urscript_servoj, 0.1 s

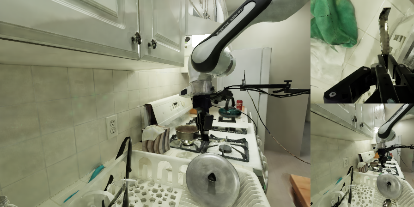R joints 8 3 -19 -131 17 121 -54, 460 -41 172, -17 28 -94, -52 79 33, 12. Camera 362 529 401, 47 -87 -17, -88 -48 -2
servoj([0.1338, 0.0562, -0.3342, -2.2879, 0.2978, 2.1134, -0.9441])
rq_move(220)

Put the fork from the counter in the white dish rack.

servoj([0.1984, -0.0114, -0.2698, -2.3421, 0.2255, 2.1958, -1.0200])
rq_move(255)
